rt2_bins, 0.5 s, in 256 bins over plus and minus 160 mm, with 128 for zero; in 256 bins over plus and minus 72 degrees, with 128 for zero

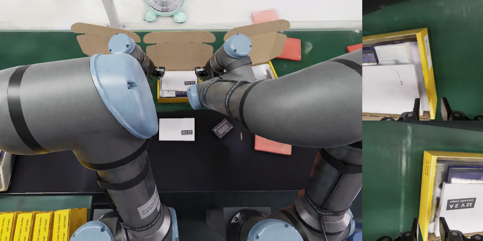R 611 -103 82, 24 22 -95, -11 97 20, 30. L 611 112 83, 23 -23 -95, 12 97 -20, 30. Camera 105 10 903, 35 -1 -94, -1 -100 1

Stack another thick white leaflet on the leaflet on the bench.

0 128 128 126 128 128 128 169 128 128 126 128 128 128 169
